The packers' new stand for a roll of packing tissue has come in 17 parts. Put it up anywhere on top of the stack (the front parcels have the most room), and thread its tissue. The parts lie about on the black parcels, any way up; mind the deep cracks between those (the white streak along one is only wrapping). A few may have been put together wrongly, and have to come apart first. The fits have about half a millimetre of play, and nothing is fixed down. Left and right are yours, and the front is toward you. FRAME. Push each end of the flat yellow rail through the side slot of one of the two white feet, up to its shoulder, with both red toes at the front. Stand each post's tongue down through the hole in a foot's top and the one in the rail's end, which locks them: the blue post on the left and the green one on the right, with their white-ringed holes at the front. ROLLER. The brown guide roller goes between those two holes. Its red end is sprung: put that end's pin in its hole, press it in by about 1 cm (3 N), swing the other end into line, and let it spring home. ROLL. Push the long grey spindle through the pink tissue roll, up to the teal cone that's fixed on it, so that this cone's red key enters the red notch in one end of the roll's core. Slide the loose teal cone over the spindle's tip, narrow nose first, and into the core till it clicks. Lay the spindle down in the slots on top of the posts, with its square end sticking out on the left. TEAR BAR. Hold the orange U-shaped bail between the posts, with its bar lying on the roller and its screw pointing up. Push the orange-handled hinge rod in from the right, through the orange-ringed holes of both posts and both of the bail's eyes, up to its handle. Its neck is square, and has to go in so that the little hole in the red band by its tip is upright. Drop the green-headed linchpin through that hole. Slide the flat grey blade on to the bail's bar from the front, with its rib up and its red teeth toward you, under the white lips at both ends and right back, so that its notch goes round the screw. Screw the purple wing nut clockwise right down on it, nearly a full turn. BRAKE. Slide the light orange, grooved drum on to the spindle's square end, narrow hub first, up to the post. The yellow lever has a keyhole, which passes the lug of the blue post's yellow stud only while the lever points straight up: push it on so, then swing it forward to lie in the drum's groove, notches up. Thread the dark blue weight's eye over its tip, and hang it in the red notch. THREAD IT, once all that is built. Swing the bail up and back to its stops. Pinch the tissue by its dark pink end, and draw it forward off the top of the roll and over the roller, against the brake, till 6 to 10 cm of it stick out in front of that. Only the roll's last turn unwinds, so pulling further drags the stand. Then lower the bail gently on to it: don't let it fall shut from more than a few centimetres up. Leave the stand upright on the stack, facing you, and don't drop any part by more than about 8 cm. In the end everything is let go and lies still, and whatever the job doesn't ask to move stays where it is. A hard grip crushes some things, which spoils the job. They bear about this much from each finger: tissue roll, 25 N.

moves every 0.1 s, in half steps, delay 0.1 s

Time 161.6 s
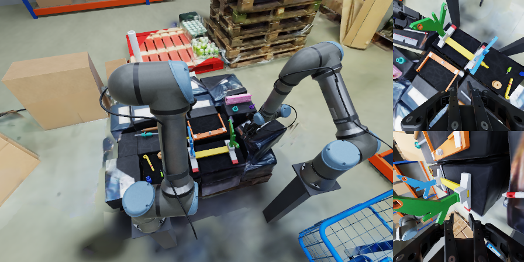C553 R572763432437550441562579500042 L476728448522597493440508420028

L226630555486430484500
L321586528491454489500
L321588507493454488500
L305598490494450486500
L242628472491434481500
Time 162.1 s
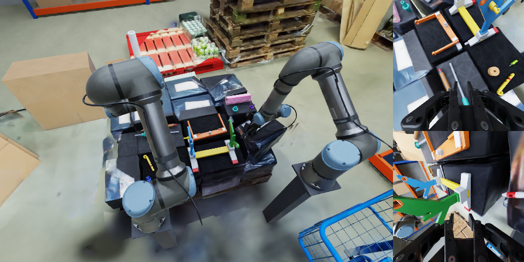C553 R572763432437550441562579500042 L428751457534594497481504402028

L288610456492444483500
L338586454495456488500
L401556468498472493500
L456526485499488496500
L490508497
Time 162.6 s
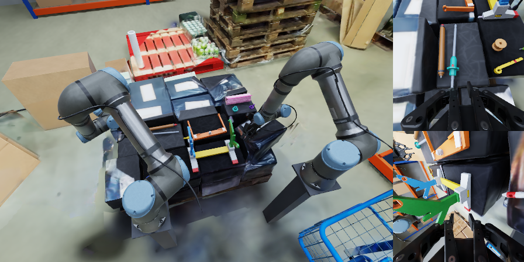C553 R572763432437550441562579500042 L388771449543590508518500402028

hold
hold
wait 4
L496500507
L490500512
L490500514500502500500
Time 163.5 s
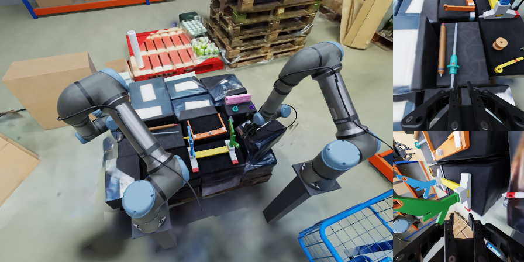C553 R572763432437550441562579500042 L387772450544590508518500402028

L492500512
L493500510
L493500510500502500500
L495500509
L495500509500504500500
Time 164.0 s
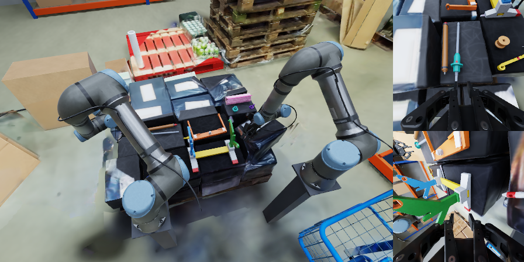C553 R572763432437550441562579500042 L385772453544590508517500401028

L496502507
L496502507
L498500506
L498500506
L499500504
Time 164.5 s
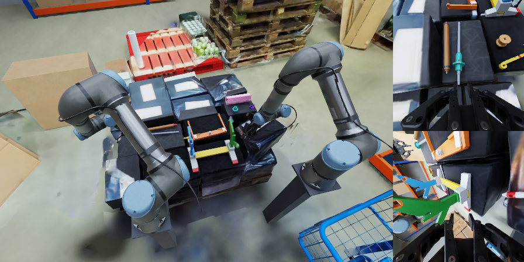C553 R572763432437550441562579500042 L384772454544590507516500401028

L499502504
L499500504
L499500504500502500500
L499500504
L499500504
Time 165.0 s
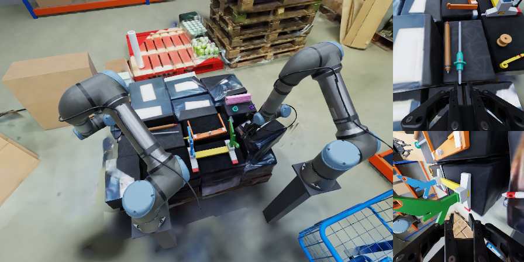C553 R572763432437550441562579500042 L383772455544590507515500401028

L499500504
L499500504
L499502504
L497502503498502499500
L499500504
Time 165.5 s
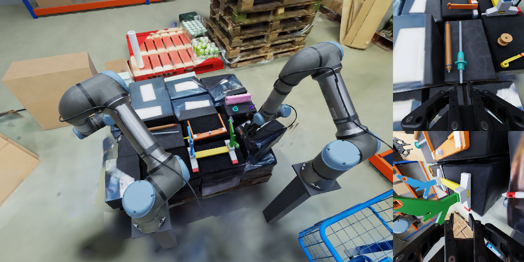C553 R572763432437550441562579500042 L382772456544590507515500401028

hold
hold
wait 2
L506512500
L510522501
L512528501
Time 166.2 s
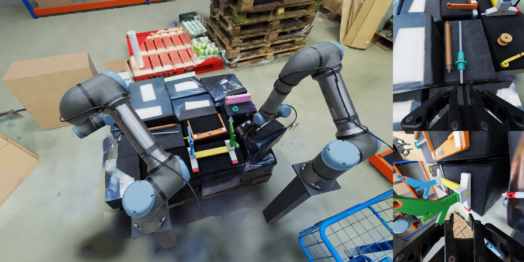C553 R572763432437550441562579500042 L382773457544590506514500401028

L512522501
L512520503
L510518503
L510520501
L508516502
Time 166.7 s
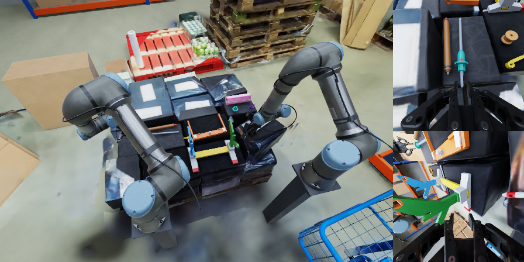C553 R572763432437550441562579500042 L385778457544590506514499401028

L508514502
L508512500
L506510502
L506510502
L506510502
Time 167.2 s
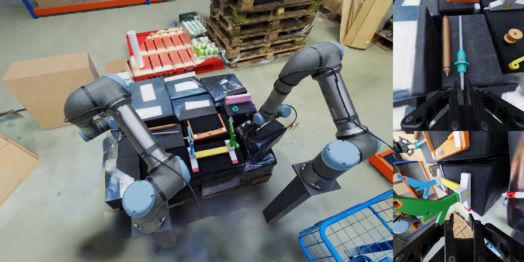C553 R572763432437550441562579500042 L386781457544590506514500401028

L504508501
L504508501
L504508501
L504508501
L504506501
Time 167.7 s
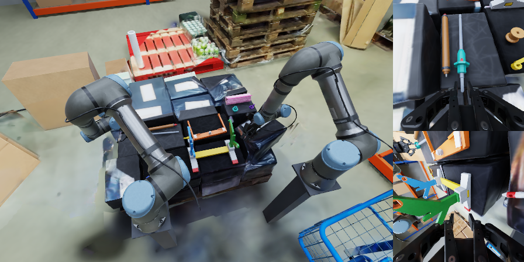C553 R572763432437550441562579500042 L387783457544590506514499401028

L504504501
L504504501
L504506501
L504506501
L504506501
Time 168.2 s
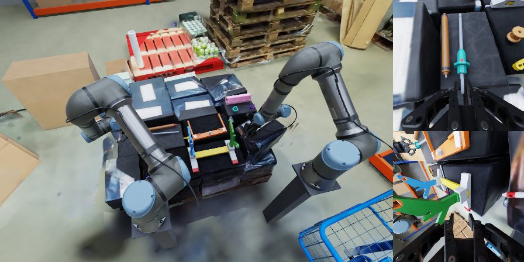C553 R572763432437550441562579500042 L388784457544590506514500401028

L502504501
L502504501
L502504501
L504506501
L504504501
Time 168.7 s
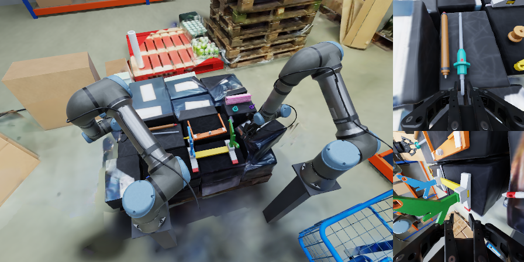C553 R572763432437550441562579500042 L388785458544590506514500401028

hold
hold
hold
hold
L500500500499500502472
L500500500499500502472
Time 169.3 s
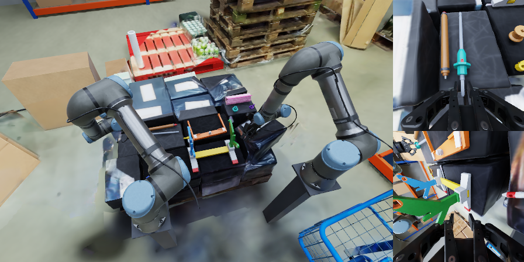C553 R572763432437550441562579500042 L389786458544590506514500401027

L500500500500500500473
L498498501500500500490
L498498501500500500491
L498500499500500500491
L500500500500500500491
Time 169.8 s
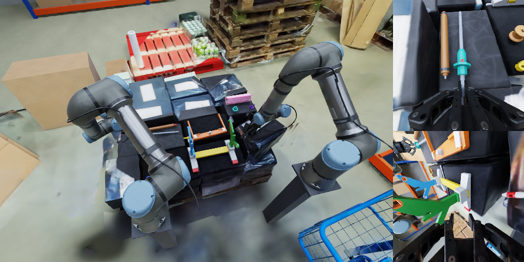C553 R572763432437550441562579500042 L389786458544590506514499401009

hold
hold
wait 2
L500488500
L500476500
L500478500
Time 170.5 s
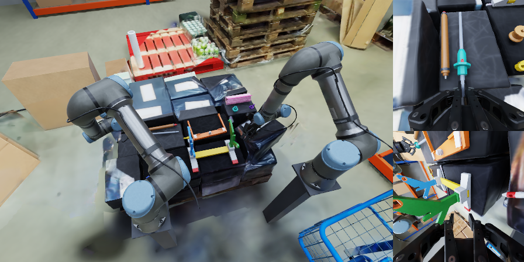C553 R572763432437550441562579500042 L389785458544590506514499401009

L500478500
L500476500
L500466500
L501468498
L501468498
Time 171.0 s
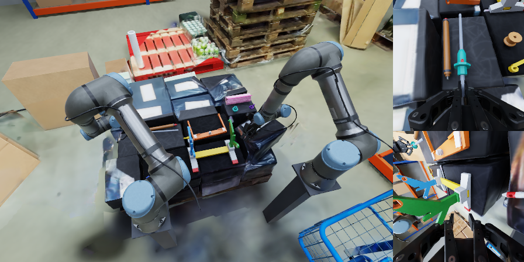C553 R572763432437550441562579500042 L389779458544590506514499401009

L501468498
L500466500
L500466500
L500478500
L501492498
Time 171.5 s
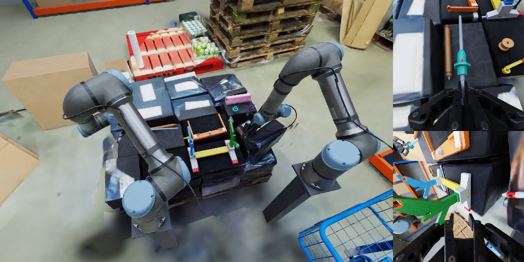C553 R572763432437550441562579500042 L389771458544590506514499401009

hold
hold
hold
hold
hold
hold
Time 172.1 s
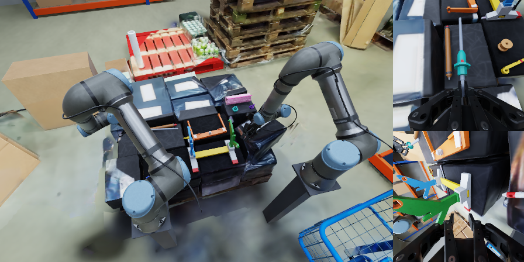C553 R572763432437550441562579500042 L389771458544590506514499401009

hold
R500504508504496499500
R501514534517488499500
R502526573535474500500
R504532618554458499500
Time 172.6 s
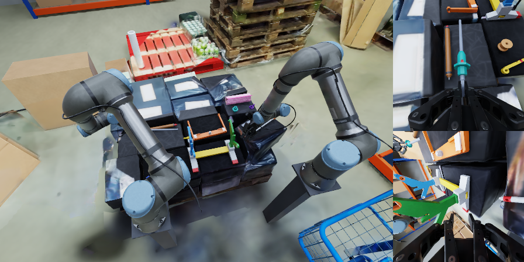C553 R572765435440554441562578508042 L389771458544590506514499401009

R507528656568446496500
R511516688574438494500
R515496710577434491500
R517472723577432487500
R519448724571434483500
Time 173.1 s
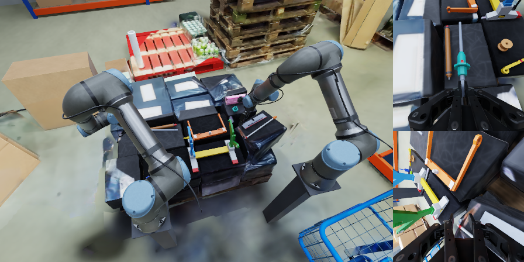C553 R575769474467585458546553571042 L389771458544590506514499401009

R519430709562440480500
R519422680552448479500
R514428639538460482500
R508448588524476488500
R501472540509490496500
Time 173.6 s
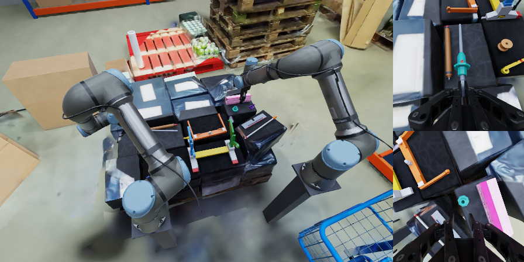C553 R579755515492599489514512598042 L389771458544590506514499401009

R500490508
R498494501
hold
hold
hold
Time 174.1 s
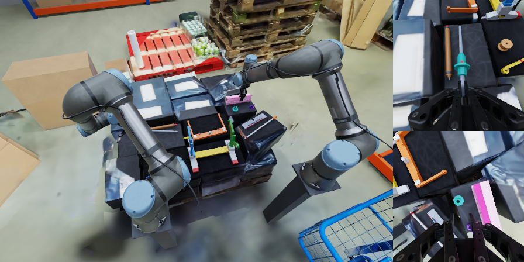C553 R579753518493599491512509599042 L389771458544590506514499401009

hold
R501500513504496499540
R501504525509492498540
R502504536513488498540
R503508534513488498530
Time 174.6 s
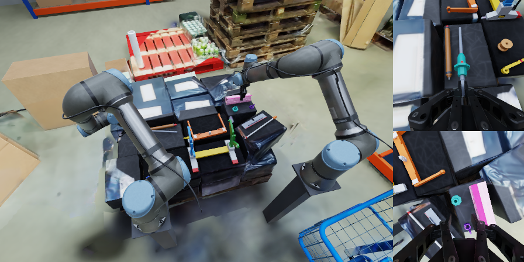C553 R580752521494600495509506599061 L389771458544590506514499401009

R501508534511488497517
R499508525509492498500
R500508523509490498500
R500510521509490498500
R502512523509490496500
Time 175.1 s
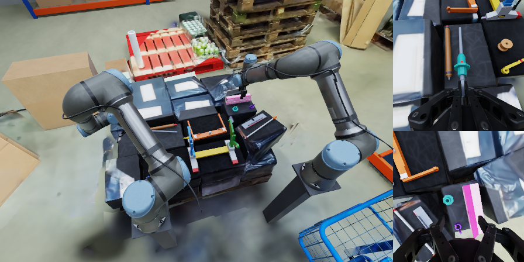C553 R580753528495600503501497600085 L389771458544590506514499401009

R500512521509492496500
R498510520509492498500
R499510516509492498500
R500510515507492498500
R501506511504494499500
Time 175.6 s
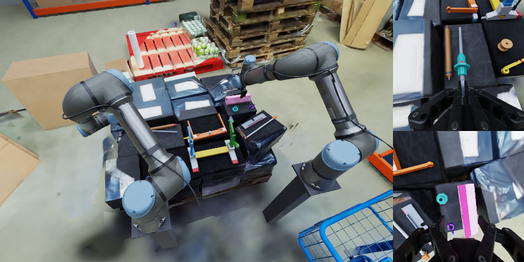C553 R580754532496599510494490599085 L389771458544590506514499401009

R500510508504494499500
R500510508504496499500
R502512509505496497500
R500512506504496499500
R498508508504494499500
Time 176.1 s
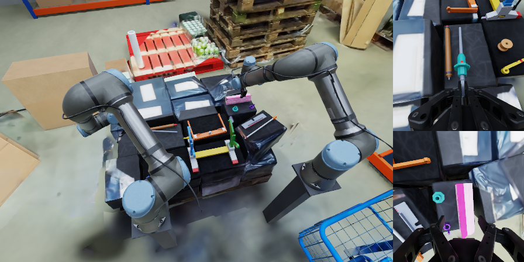C553 R580756535497599514490486599085 L389771458544590506514499401009

R498508506504494499500
R501510504
R498508506504498499500
R501510502
R501508504502496499500
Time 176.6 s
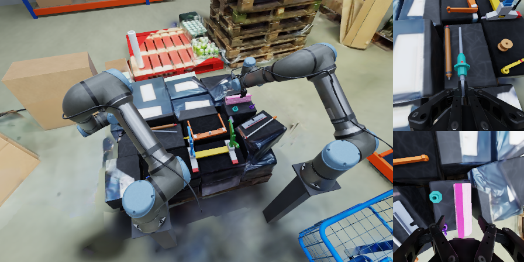C553 R580756536497599517487483598085 L389771458544590506514499401009

R499510502502496499500
R499508504
R499506504502498499500
R501508504502496499500
R501508504
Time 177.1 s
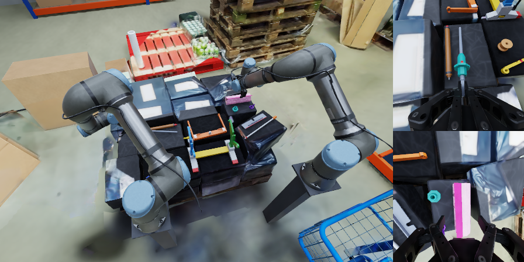C553 R580757537497598519485481597085 L389771458544590506514499401009

R499508504504496499500
R499510502
R499510502
R499508502
R500504500
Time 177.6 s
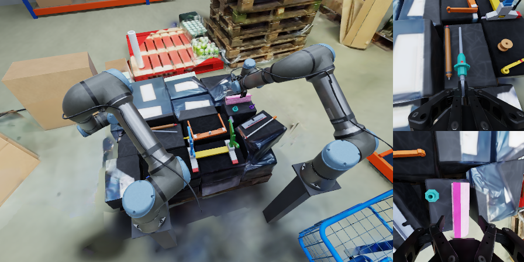C553 R580758538497598521483479596085 L389771458544590506514499401009

hold
R501504498
R501504498
R501504498
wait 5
R499512504
R498524506502500501500
R499532510
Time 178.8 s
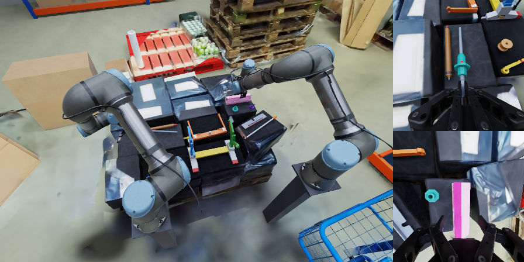C553 R580760538497598521483479596085 L389771458544590506514499401009

R500524508504500501500
R500524508
R500526508504500501500
R500530508
R499526510504500501500
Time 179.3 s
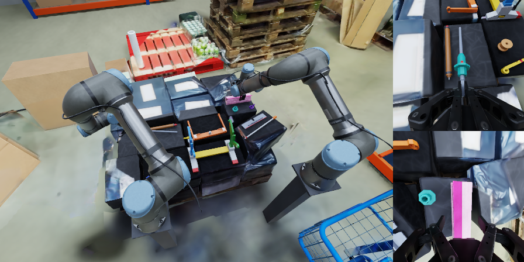C553 R580767539496597523483477596085 L389771458544590506514499401009

R499522510
R500522508504500499500
R500518508
R500516506
R498514506
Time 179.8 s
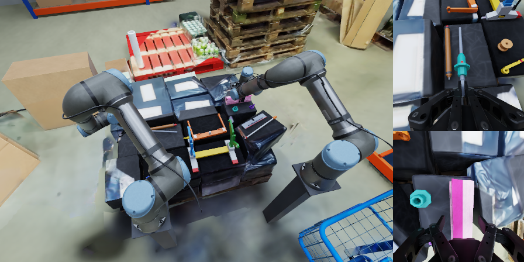C553 R580772541497597525482475595085 L389771458544590506514499401009

R498512506502500501500
R498510506
R500510506
R498510506
R498508506
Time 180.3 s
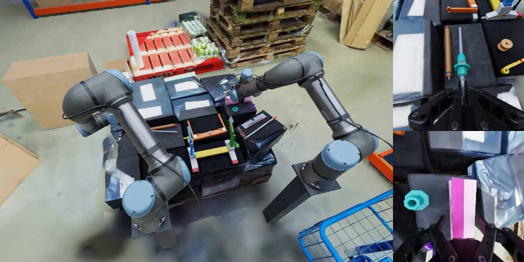C553 R580775541497597525482475595085 L389771458544590506514499401009

R498506506
R500506506
R500504506
R501504504
R499504504
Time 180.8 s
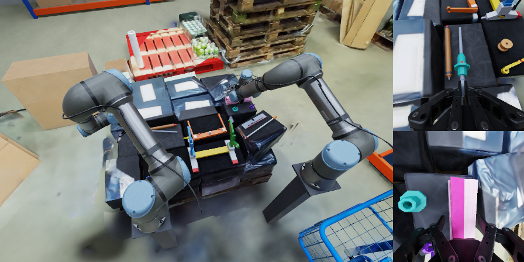C553 R580777542497597525482475595085 L389771458544590506514499401009

R499504504
R501504504
R500502506
R500502506
R498502506
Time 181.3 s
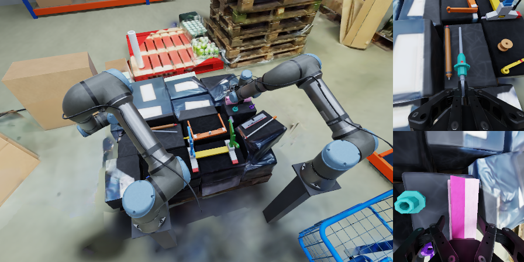C553 R580779542497597525482475595085 L389771458544590506514499401009

R499504502
R499504504
R501504504
R501504504
R501502504
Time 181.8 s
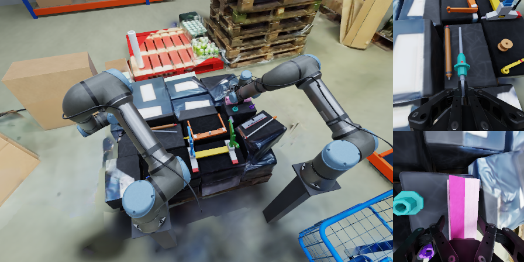C553 R580780543497597525482475595085 L389771458544590506514499401009

R499500504
R499498504
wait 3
R501498502
R501498502
hold
hold
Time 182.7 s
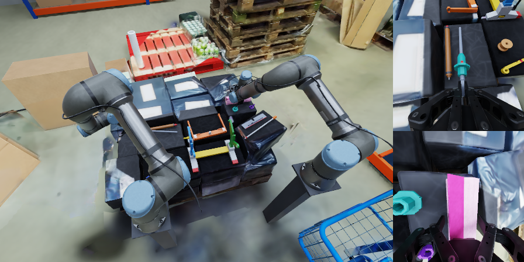C553 R580780543497597525482474595085 L389771458544590506514499401009

hold
hold
R500498500500500500484
R500498500500500500484
R500498500500500500484
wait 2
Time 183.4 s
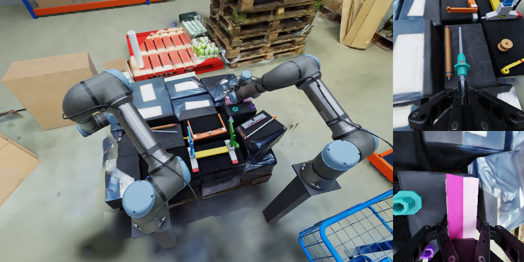C553 R580780543497597525482474595069 L389771458544590506514499401009

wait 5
R500488500
R500476500
R500480500
R500480500
R500476500
R500466500
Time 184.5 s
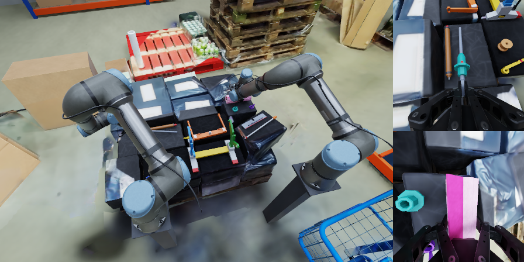C553 R580776543497597525482474595069 L389771458544590506514499401009

R500466500
R500480500
R500480500
R500478500
R500468500
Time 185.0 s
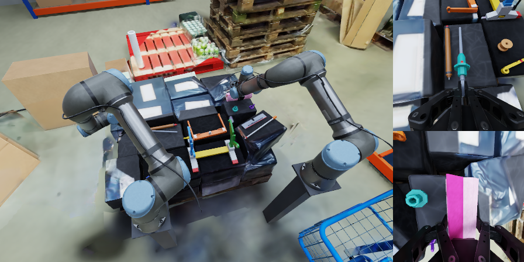C553 R580770543497597525482474595069 L389771458544590506514499401009

R500466500
R500478500
R500490500
hold
hold
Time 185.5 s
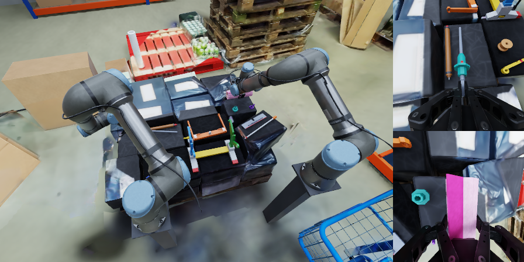C553 R580765543497597526482474595069 L389771458544590506514499401009

hold
R496496491501498502500 L502488501
R493492479 L504476499
R491486474 L506466500
R489484474504498501500 L506464500
R489484474 L508464500
R489486474 L508464500
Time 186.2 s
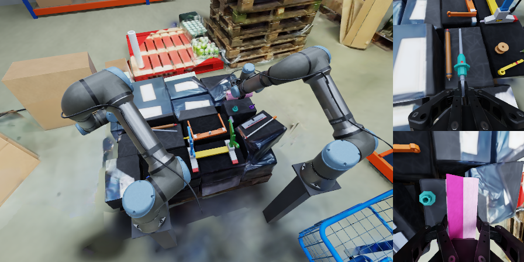C553 R579763538495596527481473594069 L389766457544590506514499401009

R489486474503500503500 L508466500
R491486474 L506466500
R489484474 L509466498
R488484476502498501500 L509466498
R489486474 L511466499
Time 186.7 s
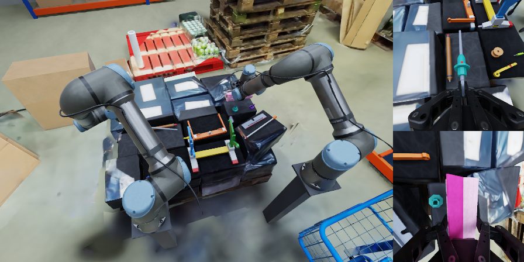C553 R577760532494596528481471594069 L391758457544590506514499401009

R491486474503498503500 L508466500
R489486474 L511466499
R489486474 L511466499
R489486474 L511466499
R491486474502498501500 L511466499
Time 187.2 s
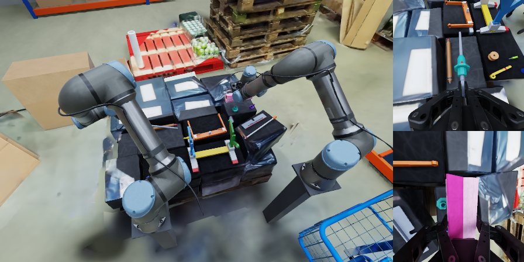C553 R575757526492595529481470593069 L393751456544590506514499401009

R489486474 L508474500502504501491
R489486472 L506480500504506501491
R489484472504500501500 L504486499506510502491
R489484472 L506484500506510502491
R489484474 L506486502506510502491
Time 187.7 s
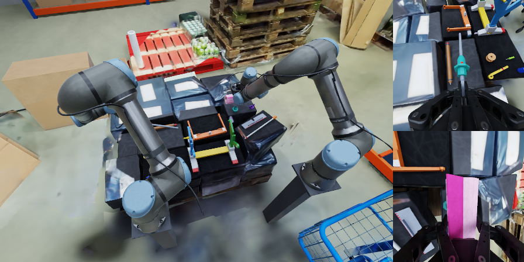C553 R573754520492595531480468593069 L394746456544590506510501401009

R489486474501498502500 L506484502504508501491
R489486472 L504486499504508501491
R490488476 L504486499504508501491
R490486476 L504490499504510501491
R490486476502500501500 L504490501506510502491
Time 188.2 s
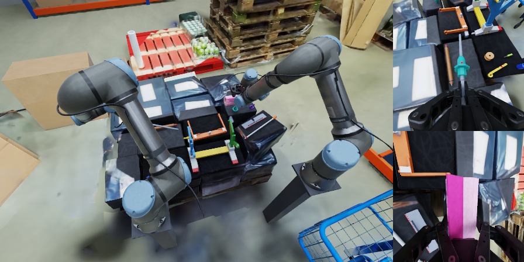C553 R571751514490595531480467592069 L395744455543590506504505400009

R489484472 L504492501506512502491
R489486472503498503500 L504490501506510502491
R489486472 L504490501506512502491
R489486472 L504488501506510502491
R489484472 L504490501506512502491
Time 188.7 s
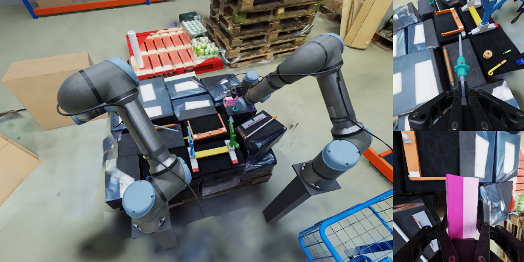C553 R569749507489594532479466592069 L396742455543590506495509400009

R490488476 L504492501504508501491
R490488476502500501500 L504492501504510501491
R490488476504498501500 L502490501506510502491
R489484472 L504490499506512502491
R489486472 L504490499506512502491
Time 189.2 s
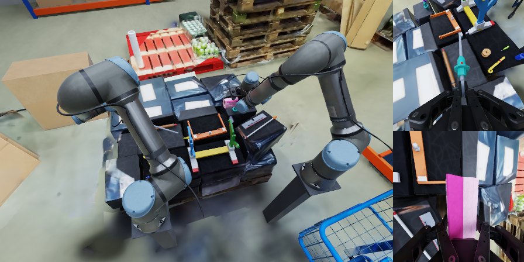C553 R567746501488594533479465591069 L396741455543590506487512402009

R489486472501500502500 L504492501506510500491
R489486472 L504492501506510502491
R489484472 L504490501506510502491
R490486476 L500490500506510502491
R492488477504498501500 L502492499504510501491
